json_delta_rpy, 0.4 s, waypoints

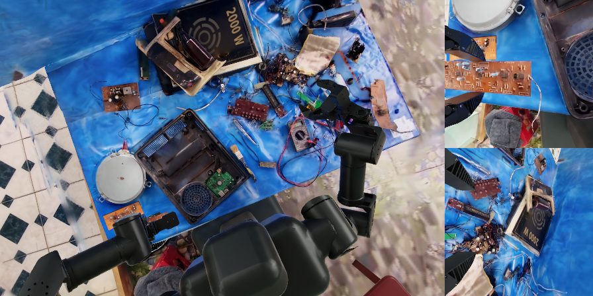R 358 -445 205, 75 30 -59, 37 -93 -1, 94. L 218 285 84, 2 13 -99, -99 12 -1, 53. Camera 245 -57 1401, 7 -4 -100, -49 -87 0

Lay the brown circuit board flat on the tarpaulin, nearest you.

{"left": {"position": {"x": -42.3, "y": 20.3, "z": -24.4}, "rotation": {"roll": -0.1, "pitch": 0.3, "yaw": 0.1}, "grip": 0.53}}
